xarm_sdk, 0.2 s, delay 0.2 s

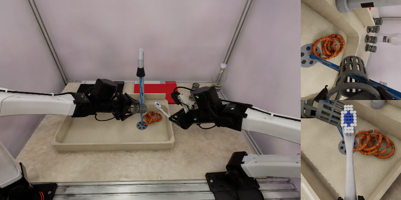R 213 -173 165, 50 62 -61, 67 -72 -18, 12. L 287 -5 162, 44 -72 -55, 28 -47 84, 57. Camera -199 -35 638, 75 -7 -66, -7 -100 2
right.set_servo_cartesian([212.7, -173.3, 165.2, -163.1, -50.6, 30.0])
right.set_gripper_position(115)
left.set_servo_cartesian([286.8, -5.2, 161.9, 123.1, -0.2, 31.2])
left.set_gripper_position(532)

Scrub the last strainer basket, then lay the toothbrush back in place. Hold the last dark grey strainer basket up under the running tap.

right.set_servo_cartesian([195.4, -242.1, 109.9, -173.4, -40.4, 35.5])
right.set_gripper_position(0)
left.set_servo_cartesian([288.5, -9.2, 173.2, 120.4, -0.3, 31.2])
left.set_gripper_position(155)
